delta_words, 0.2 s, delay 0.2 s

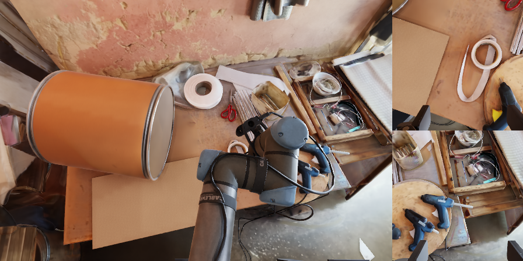R 665 627 239, 1 88 48, 100 -2 2, 87. L 179 754 274, -9 98 19, 85 -2 53, 87. Camera 1058, 0 89 45, 100 0 0

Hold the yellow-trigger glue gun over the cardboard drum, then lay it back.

R open 1 L right 94 down 84 away 14 tipnear 5 ccw 11 tipright 3
